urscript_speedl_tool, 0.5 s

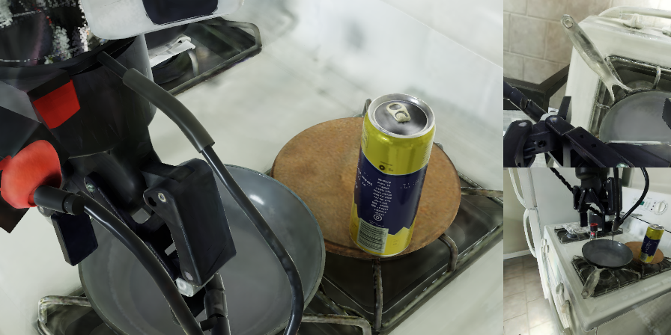R -67 369 285, 13 98 -14, -77 19 61, 88. Camera 597, 0 69 72, 100 0 0

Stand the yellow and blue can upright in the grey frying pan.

speedl(in_tool([-0.125, -0.010, -0.018, -0.08, -0.14, 0.13]), a=5)
rq_move(0)
